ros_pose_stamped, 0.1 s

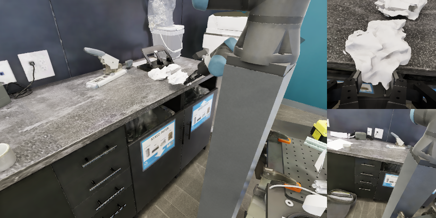R 375 -222 56, 69 5 -73, 7 -100 0, 40. Camera -123 526 422, 57 -63 -52, -74 -67 0
pose: {position: {x: 0.3746, y: -0.2218, z: 0.0558}, orientation: {x: -0.928, y: -0.033, z: -0.370, w: 0.012}}
gripper: {position: 0.0403}

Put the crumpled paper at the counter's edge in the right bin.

pose: {position: {x: 0.3408, y: -0.2501, z: 0.0634}, orientation: {x: -0.913, y: -0.017, z: -0.407, w: 0.000}}
gripper: {position: 0.0001}
